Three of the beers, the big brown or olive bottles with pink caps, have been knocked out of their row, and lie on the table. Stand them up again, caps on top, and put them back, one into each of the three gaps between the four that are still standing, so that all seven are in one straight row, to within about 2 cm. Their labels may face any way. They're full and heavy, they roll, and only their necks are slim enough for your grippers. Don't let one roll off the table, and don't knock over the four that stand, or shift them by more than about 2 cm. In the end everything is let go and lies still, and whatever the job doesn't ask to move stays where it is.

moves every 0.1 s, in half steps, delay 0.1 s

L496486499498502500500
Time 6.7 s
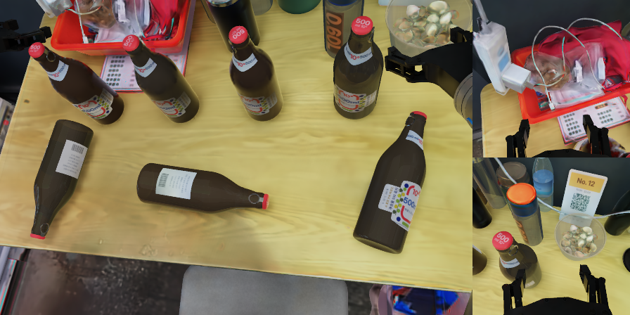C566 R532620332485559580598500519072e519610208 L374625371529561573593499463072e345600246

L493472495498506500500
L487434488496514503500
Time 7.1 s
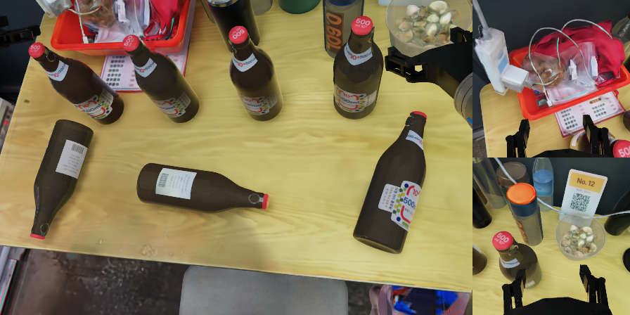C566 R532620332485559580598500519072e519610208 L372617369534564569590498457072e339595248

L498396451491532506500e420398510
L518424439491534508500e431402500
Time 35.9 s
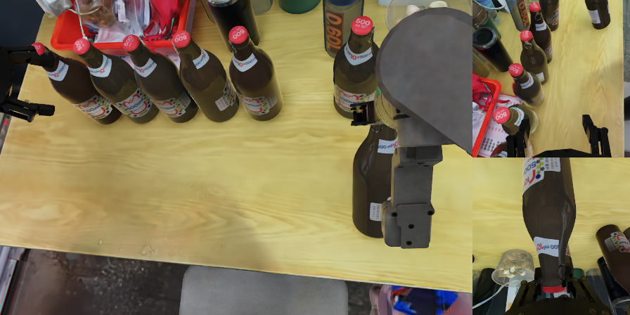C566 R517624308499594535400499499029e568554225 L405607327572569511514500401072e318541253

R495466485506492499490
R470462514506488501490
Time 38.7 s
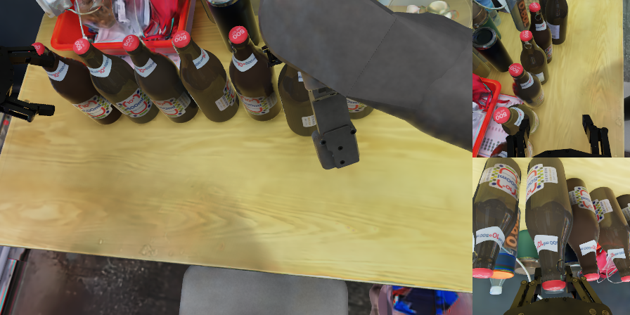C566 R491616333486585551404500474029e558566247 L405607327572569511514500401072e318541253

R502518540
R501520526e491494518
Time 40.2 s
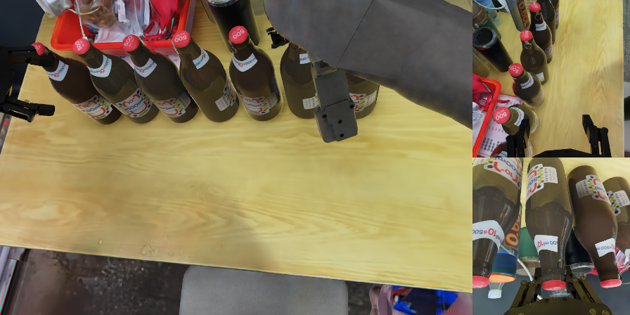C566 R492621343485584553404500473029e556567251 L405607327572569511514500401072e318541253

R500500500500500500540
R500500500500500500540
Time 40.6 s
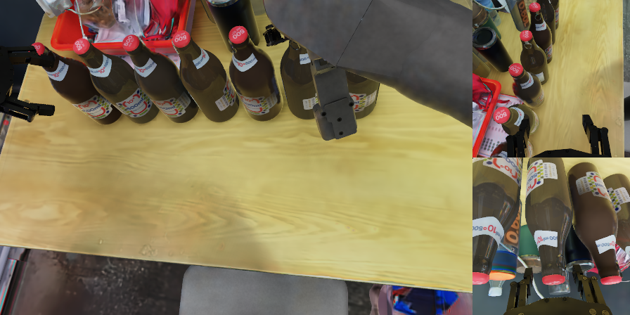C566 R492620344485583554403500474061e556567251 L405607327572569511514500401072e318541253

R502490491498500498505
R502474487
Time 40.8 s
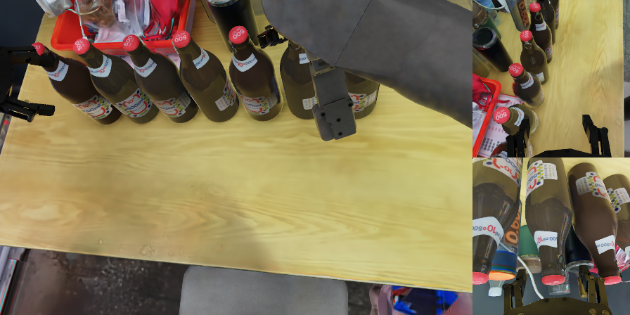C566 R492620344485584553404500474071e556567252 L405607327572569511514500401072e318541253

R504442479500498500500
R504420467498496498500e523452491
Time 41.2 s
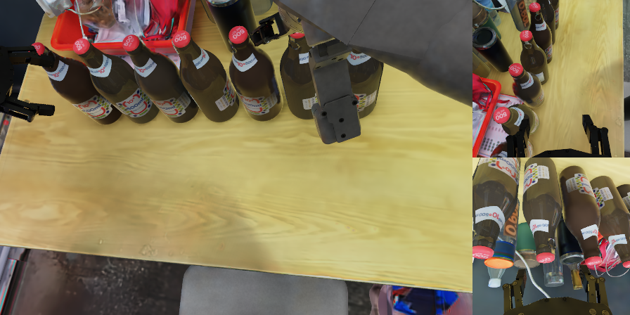C566 R491609337484585550404499471072e558561250 L405607327572569511514500401072e318541253

R487490427491480496500
R481516424489478494500
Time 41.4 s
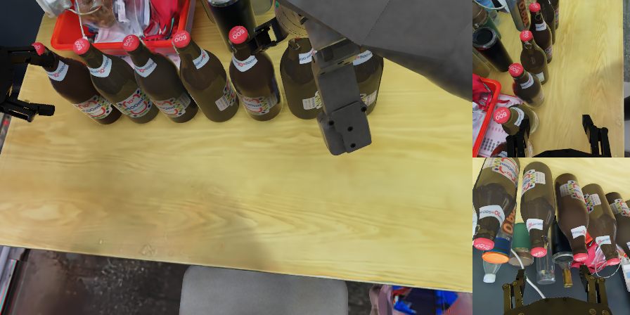C566 R490605331482586547406500465072e560557248 L405607327572569511514500401072e318541253

R486528442491484496500
R490526461493488497500
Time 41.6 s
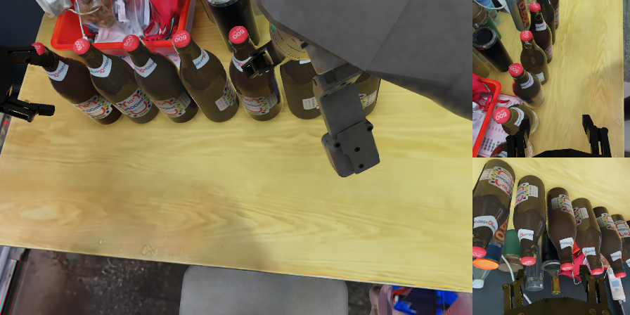C566 R488606324480588543409500458072e562557247 L405607327572569511514500401072e318541253

R498516480496494499500e505490495
R500506492e504488499
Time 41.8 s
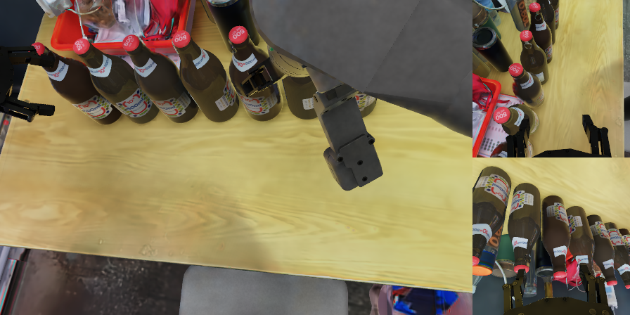C566 R487608321479589541411500455072e562557246 L405607327572569511514500401072e318541253

R504500501
hold
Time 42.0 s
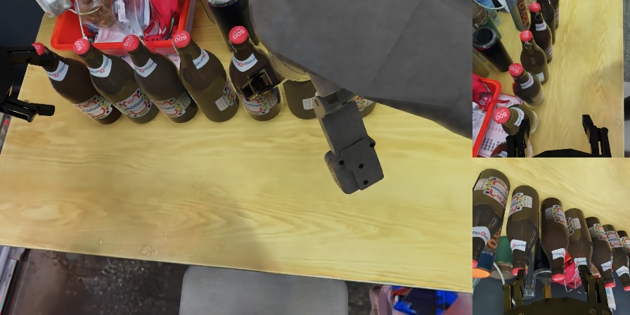C566 R487609320479589540411499454072e562556246 L405607327572569511514500401072e318541253

hold
hold
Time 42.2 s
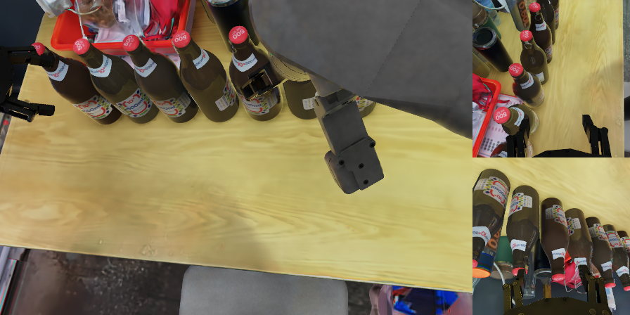C566 R487609320479589540411499454072e562556246 L405607327572569511514500401072e318541253

hold
hold
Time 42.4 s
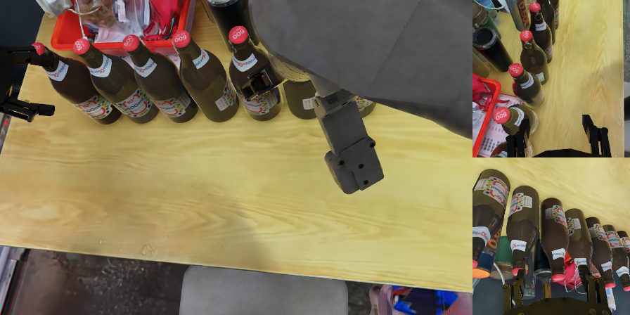C566 R487609320479589540411499454072e562556246 L405607327572569511514500401072e318541253

hold
hold
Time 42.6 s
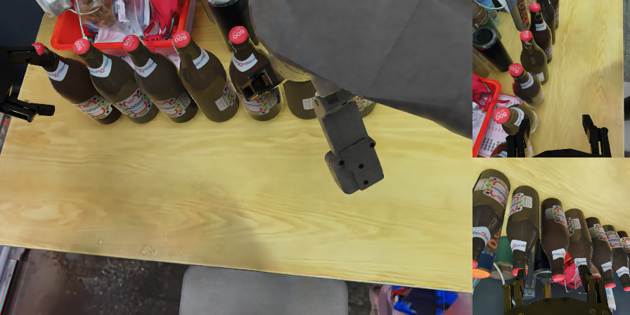C566 R487609320479589540411499454072e562556246 L405607327572569511514500401072e318541253

hold
hold
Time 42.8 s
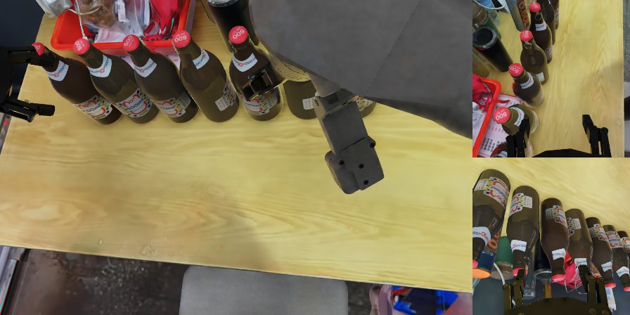C566 R487609320479589540411499454072e562556246 L405607327572569511514500401072e318541253

hold
hold
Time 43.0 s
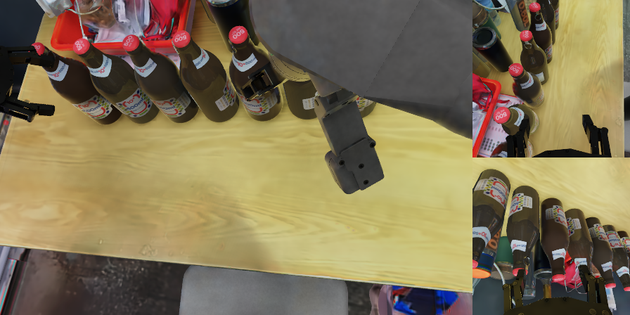C566 R487609320479589540411499454072e562556246 L405607327572569511514500401072e318541253

hold
hold
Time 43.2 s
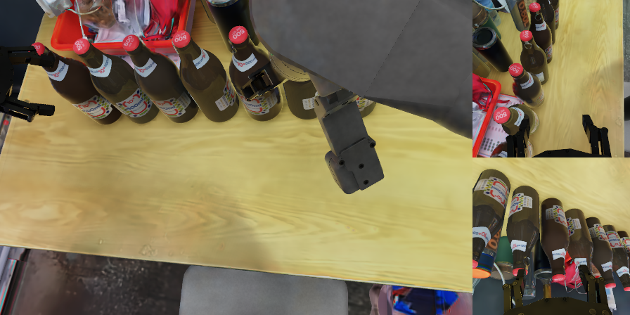C566 R487609320479589540411499454072e562556246 L405607327572569511514500401072e318541253

done
